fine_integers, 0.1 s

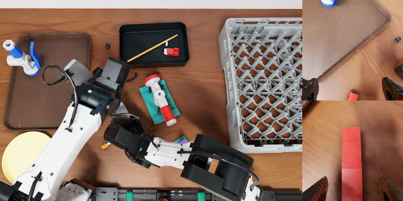R 264 154 30, 65 38 -66, 49 -87 -1, 53. L 323 232 208, 52 48 -71, 76 -63 14, 65. Camera 29 38 898, 34 1 -94, 1 -100 0
26378,15351,3011,-25933,-6807,-11644,5306,32264,23192,20834,-24339,-12253,-10874,6512

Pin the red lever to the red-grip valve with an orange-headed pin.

26750,15627,2323,-25969,-6899,-11514,5388,32259,23194,20825,-24339,-12250,-10871,6584
